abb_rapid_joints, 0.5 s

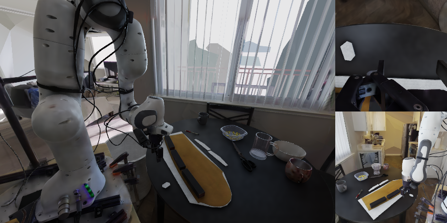R joints -1 15 3 -163 -8 175 19, 338 24 98, -3 -1 -100, 13 99 -1, 77. Camera 57 -507 627, 52 76 -39, 83 -56 0
MoveAbsJ [-0.8,14.7,3.0,-162.6,-8.1,175.1,18.6], vmax, fine, tool0;
g_MoveTo 77.1;

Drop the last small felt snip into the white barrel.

MoveAbsJ [-16.8,26.4,-3.5,-159.9,-16.8,186.3,-2.6], vmax, fine, tool0;
g_MoveTo 77.5;
